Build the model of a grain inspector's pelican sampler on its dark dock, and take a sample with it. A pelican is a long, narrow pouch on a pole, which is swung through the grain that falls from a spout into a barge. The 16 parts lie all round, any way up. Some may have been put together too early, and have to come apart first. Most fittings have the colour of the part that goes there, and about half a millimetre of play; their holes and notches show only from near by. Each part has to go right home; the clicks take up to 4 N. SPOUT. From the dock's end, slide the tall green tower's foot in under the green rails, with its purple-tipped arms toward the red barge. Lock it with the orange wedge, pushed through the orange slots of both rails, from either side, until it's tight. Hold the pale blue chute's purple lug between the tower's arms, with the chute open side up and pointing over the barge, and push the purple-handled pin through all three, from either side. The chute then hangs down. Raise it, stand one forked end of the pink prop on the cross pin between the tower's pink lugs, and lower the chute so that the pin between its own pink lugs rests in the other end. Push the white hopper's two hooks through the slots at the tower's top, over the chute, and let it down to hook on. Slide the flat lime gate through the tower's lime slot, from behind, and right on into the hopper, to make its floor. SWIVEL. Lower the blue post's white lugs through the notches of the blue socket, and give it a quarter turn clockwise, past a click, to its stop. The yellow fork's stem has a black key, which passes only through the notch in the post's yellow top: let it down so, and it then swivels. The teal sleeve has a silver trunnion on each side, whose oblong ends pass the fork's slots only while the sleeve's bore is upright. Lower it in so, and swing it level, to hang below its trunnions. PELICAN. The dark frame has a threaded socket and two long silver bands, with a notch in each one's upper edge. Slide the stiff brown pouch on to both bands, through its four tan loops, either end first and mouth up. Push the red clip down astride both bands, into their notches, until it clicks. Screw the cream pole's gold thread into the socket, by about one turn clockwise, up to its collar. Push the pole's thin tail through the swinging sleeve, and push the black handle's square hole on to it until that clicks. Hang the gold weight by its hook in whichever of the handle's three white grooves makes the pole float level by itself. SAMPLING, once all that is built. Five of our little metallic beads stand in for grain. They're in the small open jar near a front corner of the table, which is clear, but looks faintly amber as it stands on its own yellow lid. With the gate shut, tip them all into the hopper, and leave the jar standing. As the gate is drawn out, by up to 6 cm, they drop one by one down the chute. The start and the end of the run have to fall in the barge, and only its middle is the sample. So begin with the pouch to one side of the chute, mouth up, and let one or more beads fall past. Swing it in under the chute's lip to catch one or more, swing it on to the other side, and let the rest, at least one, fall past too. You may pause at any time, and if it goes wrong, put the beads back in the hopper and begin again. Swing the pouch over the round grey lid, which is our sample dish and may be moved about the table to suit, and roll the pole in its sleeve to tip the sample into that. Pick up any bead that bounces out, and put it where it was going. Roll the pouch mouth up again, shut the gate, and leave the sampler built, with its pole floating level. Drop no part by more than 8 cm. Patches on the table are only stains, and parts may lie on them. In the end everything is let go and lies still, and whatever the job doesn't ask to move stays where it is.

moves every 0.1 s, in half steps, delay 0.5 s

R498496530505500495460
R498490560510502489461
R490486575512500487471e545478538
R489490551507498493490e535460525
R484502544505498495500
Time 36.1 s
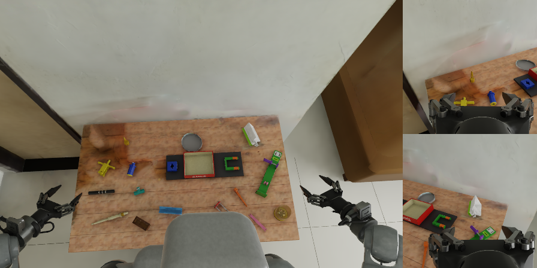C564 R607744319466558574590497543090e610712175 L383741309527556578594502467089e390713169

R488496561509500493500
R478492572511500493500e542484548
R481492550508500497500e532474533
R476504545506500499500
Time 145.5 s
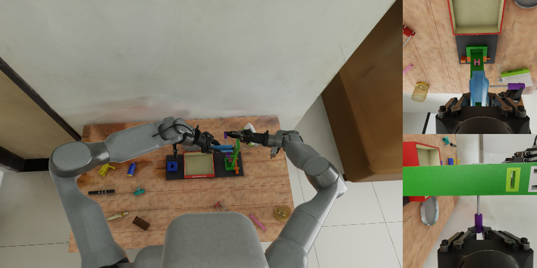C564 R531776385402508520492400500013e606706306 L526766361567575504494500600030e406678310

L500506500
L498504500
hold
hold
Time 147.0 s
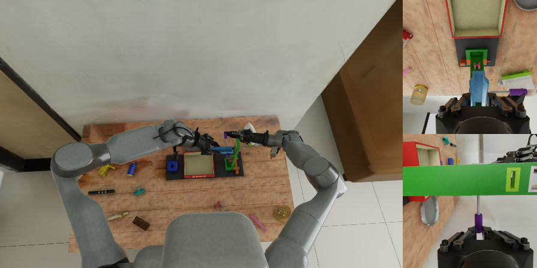C564 R531776385402508520492400500013e606706306 L526770360567574504494499600030e406680311

hold
hold
R501500496502496500490
R501500492502494500490
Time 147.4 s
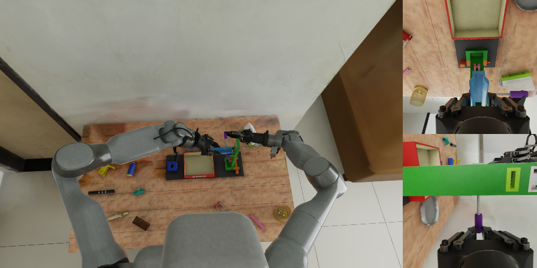C564 R531776385402508520492400500013e606706307 L526772360567574504494499600030e407681311

R499504492
R499506492
R501504492
R503504492
R503504492
R503502494
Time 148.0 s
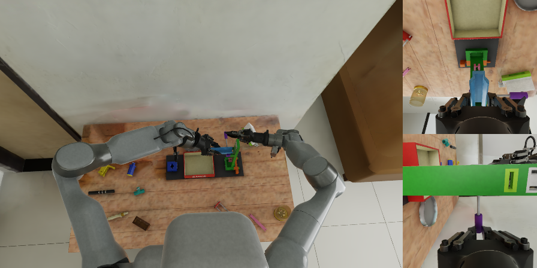C564 R531775385402507518493400499013e605706307 L527772360567574504494499600030e407681311

hold
hold
hold
hold
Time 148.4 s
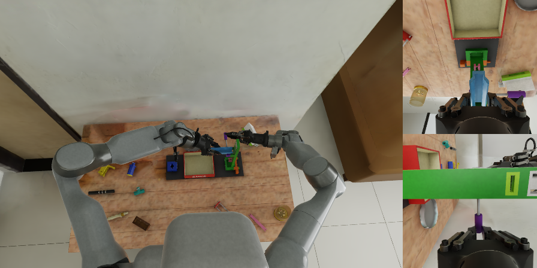C564 R530775384402507518493400499013e605706307 L527772360567574504494499600030e407681311

R501500494
R501500490
R501500490
R501500492
R501500492
R501500490
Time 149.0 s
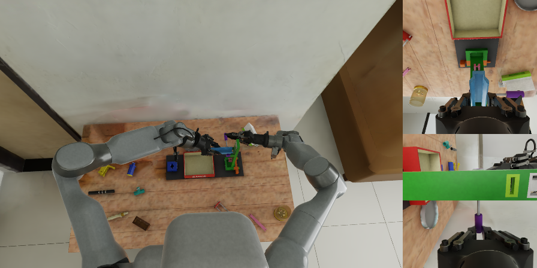C564 R531775383402507518492400499013e606706306 L527772360567574504494499600030e407681311

R500500488
R499500490
R500500500500500500490
hold
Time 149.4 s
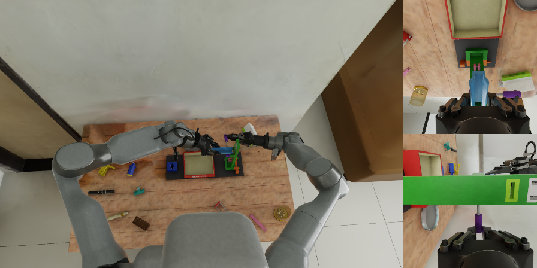C564 R531776381402508518492400499013e607705305 L527772360567574504494499600030e407681311

hold
hold
hold
hold
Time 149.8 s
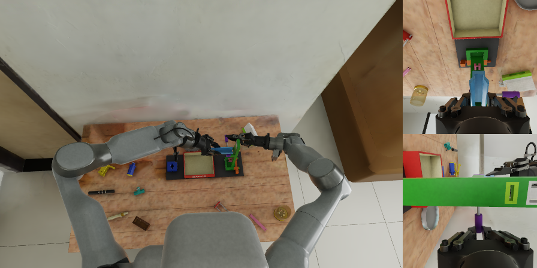C564 R531775381402508519492400498013e608704305 L527771360567574504495499600030e407681311

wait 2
R500500500498496502490
R500500498
R500500498
R501500494
R501500494
R501500494
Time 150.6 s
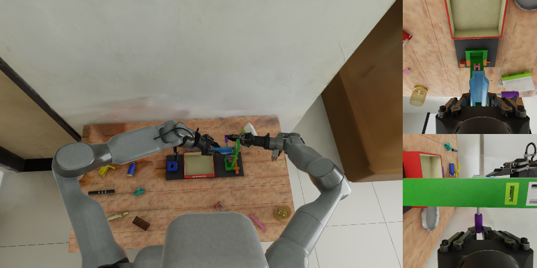C564 R531775380402508518492400499013e608704305 L527771360567574504495499600030e407681311

R501500496
hold
hold
hold
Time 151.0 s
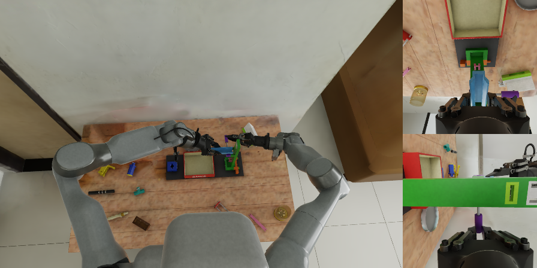C564 R531775380402507517493400499013e607705305 L527771360567574504495499600030e407681311

R501500494
R501500490
R500500488
R501500492
R501498492
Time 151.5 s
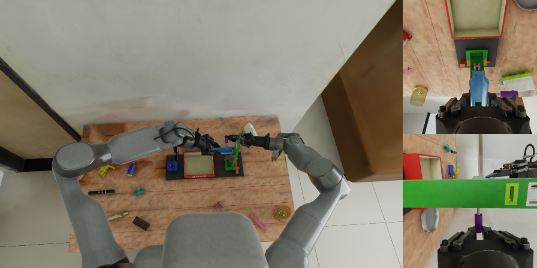C564 R531775380402507517493400499013e608705305 L527771360567574504495499600030e407681311

R501500490
R502500488
R501500490
R499500490
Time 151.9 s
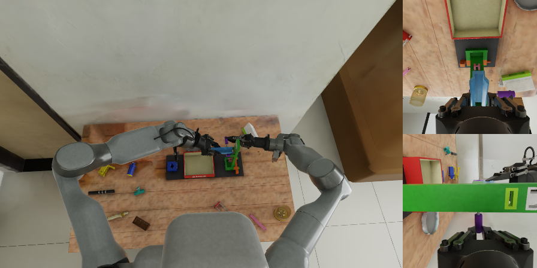C564 R531775378402507517492400499013e608704305 L527772360567574504495499600030e407681311

R500500488
R500500486
R501500490
R499500490
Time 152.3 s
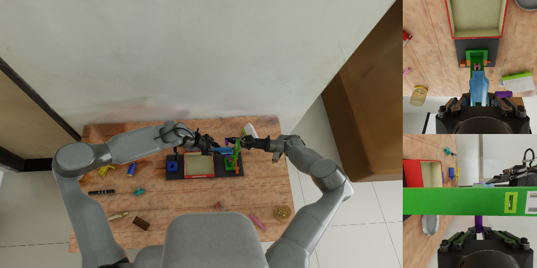C564 R531775377402507517492400499013e610703304 L527771360567574504495499600030e407681311

R500500488
R500500486
R500500486
R499500490
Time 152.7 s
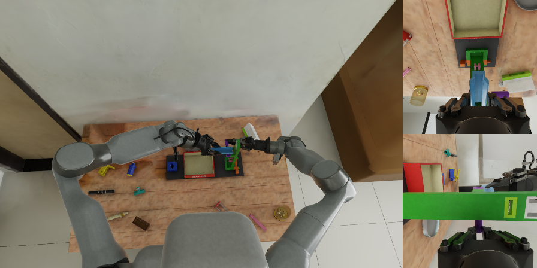C564 R531775375402507517492400499013e611703303 L527771360567574504495499600030e407681311

hold
hold
hold
R500500498500500500514
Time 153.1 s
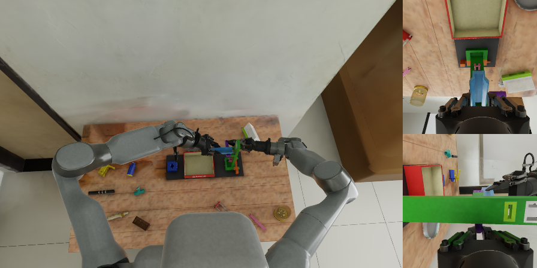C564 R532775374402508517492400499013e612702302 L527771360567574504495499600030e407681311

R502500498500500500508
R500500498500500500505
hold
hold
R503500505
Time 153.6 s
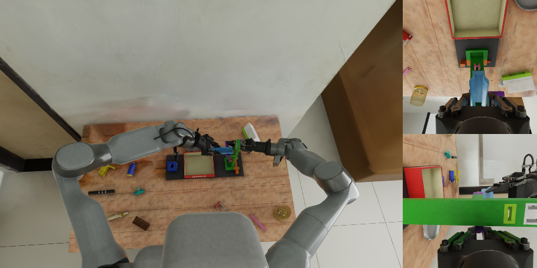C564 R532775373402507517492400499013e612702301 L527771360567574504495499600030e407681311

R503500505
hold
hold
hold
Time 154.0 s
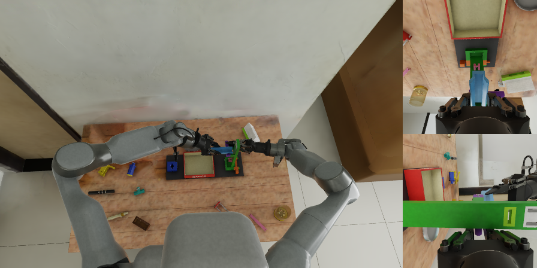C564 R532775372402507517493400499020e612702301 L527772360567574504494499600030e407681311

R519498496
R539496493
R560498490
R570496489
R563508470502494488500
R551520450505488476500
R534518442510486469500
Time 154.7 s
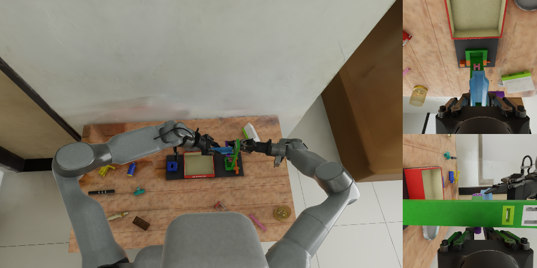C564 R534775372402507517493400499020e613701301 L527772360567574504494499600030e407681311

R522518438511484467500
R517514438511484467500
R517514438513484467500
R515512435512482469500
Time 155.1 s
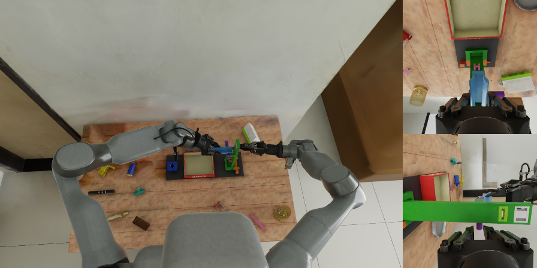C564 R545776367402513514487401498020e617699297 L527772360567574504494499600030e407681311

R515512435510482469500
R513514437511484467500e516444460
R513514437513484467500e511440461
R513514433511480467500
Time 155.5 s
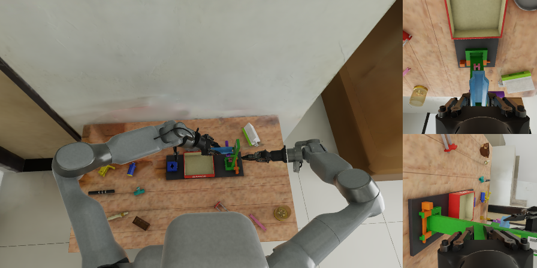C564 R550783354407536504464408488020e623689290 L527772360567574504494499600030e407681311

R511514435510480469500
R511514437512482469500
R511516435512482469500e494442473
R509514435510482469500e484430488
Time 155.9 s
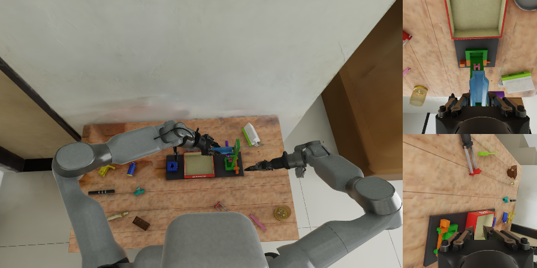C564 R554788341418558497444420476020e627680280 L527772360567574504494499600030e407681311

R516518429509480463500
R513518431511480465500
R509518431511480467500
R511518431509480467500e468444510
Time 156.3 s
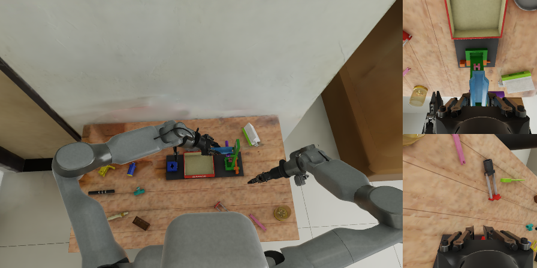C564 R558793328435576493431438463020e629672272 L527772360567574504494499600030e407681311

R510518429509480467500e461442523
R509510451505488478500
R504510454502490482500
R511514461505488478500
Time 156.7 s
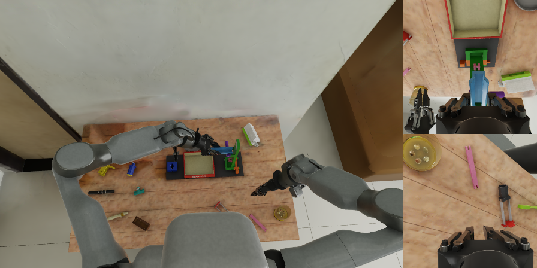C564 R561797317454589492424457451020e628662269 L527772360567574504494499600030e407681311

R503514450503486480500e472478530
R500508468502492488500e474482527
R504506472501494490500
R505508476502494488500
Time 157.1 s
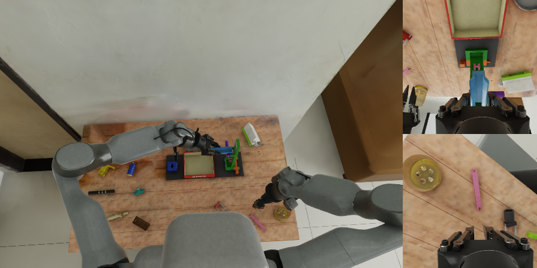C564 R564801305476597495423478440020e622653272 L527772360567574504494499600030e407681311

R502508470501494490500
R501506476501494492500
R501506480501494494500e487496518
R500506484501496494500
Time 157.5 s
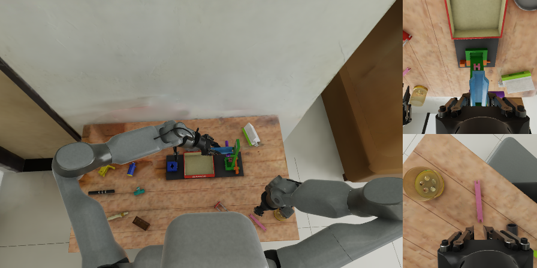C564 R565803299487599497425488435020e619651275 L527772360567574504494499600030e407681311

R502504484499496494500
R500504484499496496500
R500504486501496496500
R500504486501496496500
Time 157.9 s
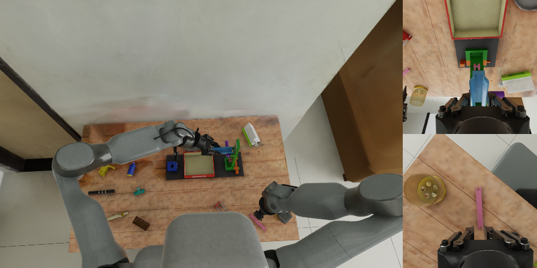C564 R567805296495600499426495433020e617651278 L527772360567574504494499600030e407681311

R497502490
R499500496
hold
hold
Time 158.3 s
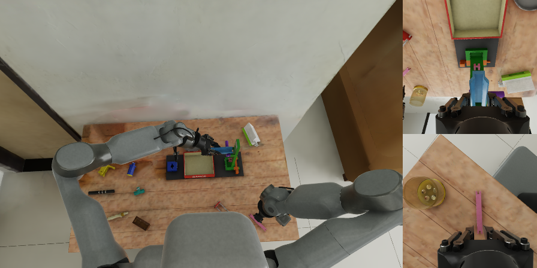C564 R567806293498600500428499431020e615651281 L527772360567574504494499600030e407681311

hold
R497520495
R497538495
R499544494
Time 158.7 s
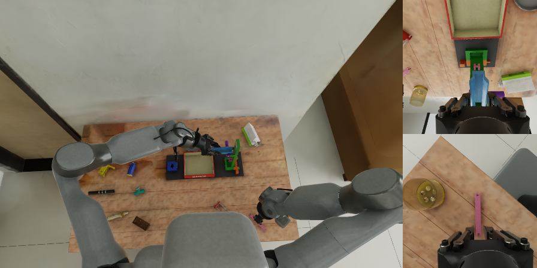C564 R567806292500600500428500430020e615652282 L527772360567574504494499600030e407681311

R501526496
R501520496
R500522502e514530504
R500522500e514532504
R498518500
R500516500
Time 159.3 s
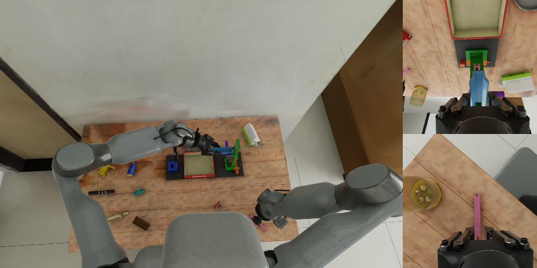C564 R567812292500600500429500430020e615657286 L527772360567574504494499600030e407681311

R502510500
R502508500
R502510502
R502512502e508518499
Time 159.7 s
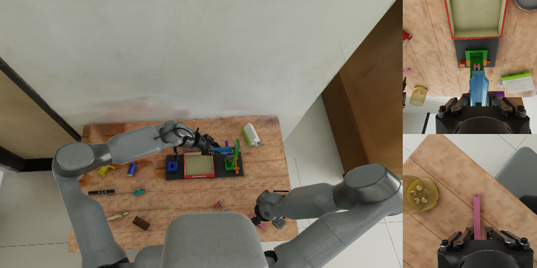C564 R567815291500600499429499430020e617661287 L527772360567574504494499600030e407681311

R502512502e510518497
R500508500
R502504500
hold
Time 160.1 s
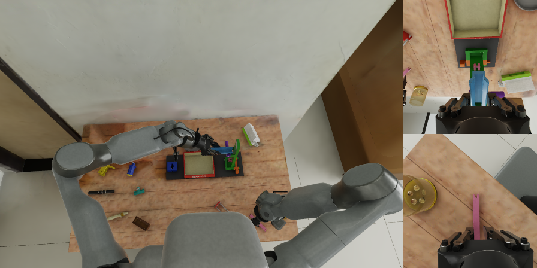C564 R567817291500600499429499430020e617663289 L527772360567574504494499600030e407681311

hold
hold
R502502502500500500479
R504504503500500500480
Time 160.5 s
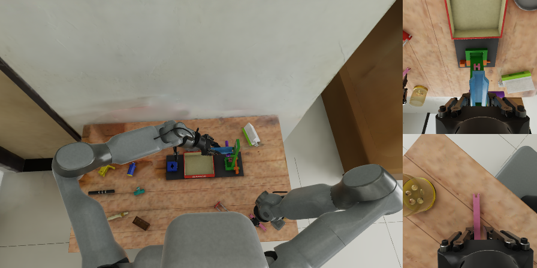C564 R567819291500600499429499430020e618665289 L527772360567574504494499600030e407681311

R502504502500500500488
R500502500500500500490
R500502500500500500490
R500502500500500500490
hold
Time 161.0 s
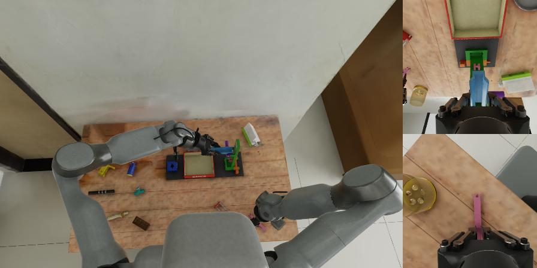C564 R567819292500600500429500430011e618666289 L527772360567574504494499600030e407681311

hold
R500470500
R500438500
R473422492495504507490
R450426485490508515490
R436456477487508518490
R435484475487508518490e488494511
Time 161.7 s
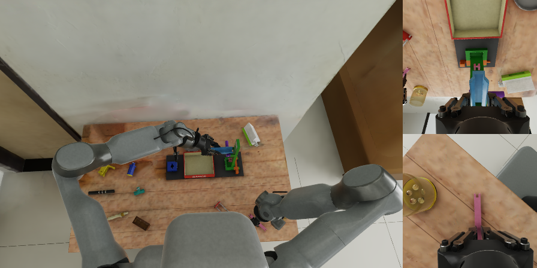C564 R567818291500600499429500430011e618664288 L527772360567574504494499600030e407681311

R432500467485508520490e488508527
R463502479490504511490
R461502478490504511490
R443500474486508516490
